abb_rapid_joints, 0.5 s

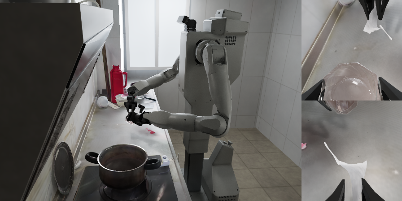R joints -17 -47 42 95 -20 -11 51, 504 -117 75, 10 82 -57, 99 -13 -1, 22. L joints 1 40 -33 -105 -8 -2 26, 502 53 105, 49 -79 -37, -79 -24 -56, 69. Camera 528 1513 776, -11 -93 -34, -99 11 0
T_ROB_R: MoveAbsJ [-17.0,-46.9,41.9,94.6,-19.7,-11.4,51.4], vmax, fine, tool0;
T_ROB_R: g_MoveTo 21.8;
T_ROB_L: MoveAbsJ [1.4,39.8,-32.8,-105.5,-8.4,-2.0,26.3], vmax, fine, tool0;
T_ROB_L: g_MoveTo 69.1;

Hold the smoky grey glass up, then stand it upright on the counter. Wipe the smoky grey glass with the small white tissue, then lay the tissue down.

T_ROB_R: MoveAbsJ [-15.0,-43.7,43.1,88.0,-17.9,-4.4,49.4], vmax, fine, tool0;
T_ROB_R: g_MoveTo 16.7;
T_ROB_L: MoveAbsJ [4.9,34.1,-31.6,-92.3,14.5,6.5,43.6], vmax, fine, tool0;
T_ROB_L: g_MoveTo 51.7;
